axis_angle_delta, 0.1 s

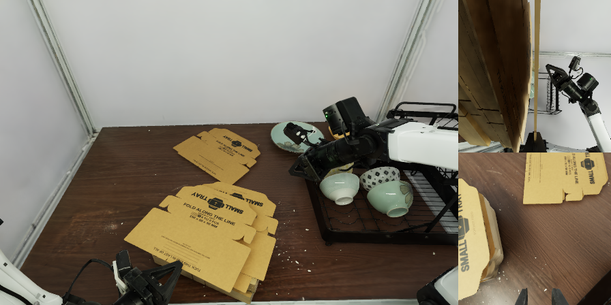R 324 -176 160, 40 55 -73, 76 -65 -8, 23. L 80 99 130, 77 -63 -9, 8 -4 100, 1. Camera -191 -15 654, 76 1 -65, 0 -100 -2

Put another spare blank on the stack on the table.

right rotation: 0.59 0.36 0.73 0.1; gripper: 2.3
left position: 0.8 -1.4 3.0; rotation: 0.13 -0.32 -0.94 4.6; gripper: 0.0
